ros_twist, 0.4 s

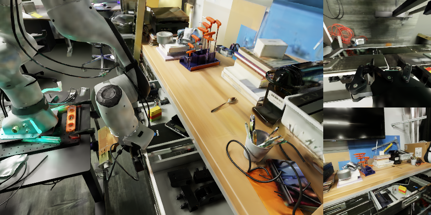R 399 -292 247, 18 9 -98, -1 100 9, 84. Camera 363 -742 859, 20 75 -63, 97 -25 0

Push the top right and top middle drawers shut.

twist: {linear: {x: 0.212, y: 0.010, z: -0.004}, angular: {x: 0.11, y: -0.41, z: 0.00}}
gripper: {position: 0.084}
